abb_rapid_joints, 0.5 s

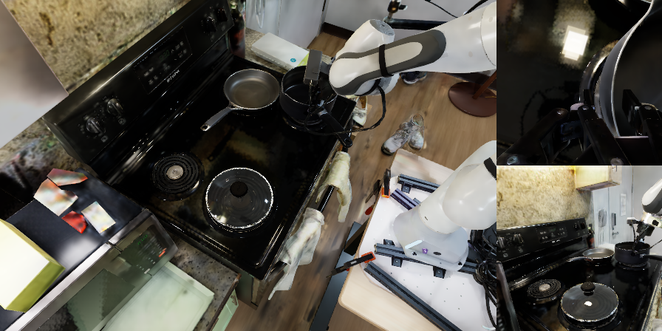R joints -14 -9 -4 -148 28 155 122, 486 -143 145, 36 11 -93, 30 -96 0, 35. Camera 312 557 882, 27 -46 -85, -86 -51 0
MoveAbsJ [-14.2,-8.7,-4.4,-147.8,28.1,154.9,121.5], vmax, fine, tool0;
g_MoveTo 34.7;

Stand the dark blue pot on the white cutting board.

MoveAbsJ [-13.5,-6.8,-4.6,-147.1,30.0,156.1,120.0], vmax, fine, tool0;
g_MoveTo 35.0;
